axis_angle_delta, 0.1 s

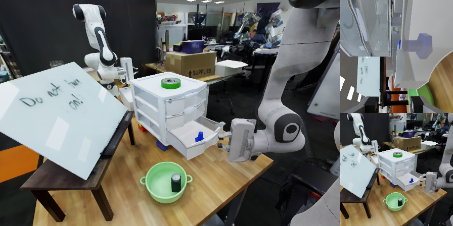R 353 -22 136, 61 79 -6, -3 -5 -100, 34. Camera 74 387 536, 74 -45 -50, -54 -84 -3

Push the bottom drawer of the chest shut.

position: 3.0 0.4 -0.9; rotation: 0.76 -0.48 -0.43 3.7; gripper: 3.5
